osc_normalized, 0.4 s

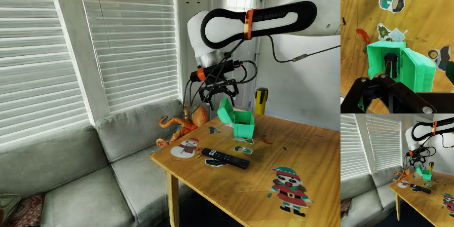R 664 -30 127, -26 -13 -96, 88 39 -29, 77. Camera 354 536 374, 68 -62 -38, -70 -71 -9

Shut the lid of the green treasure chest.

[0.002, 0.003, 0.002, -0.003, -0.003, 0.000, -0.78]
